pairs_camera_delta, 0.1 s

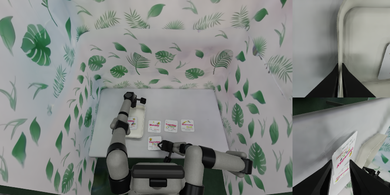R 101 339 1212, -61 13 78, -76 -37 -53, 33. L -109 74 1399, 2 58 81, -8 81 -58, 5. Camera 1242, -2 -54 -84

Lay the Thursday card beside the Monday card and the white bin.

R: position x=+14 y=+1 z=+1 rotation rx=-0.1 ry=+6.0 rz=-4.0 grip=+1 | L: position x=-2 y=+1 z=+0 rotation rx=-0.1 ry=+0.0 rz=-0.3 grip=-5
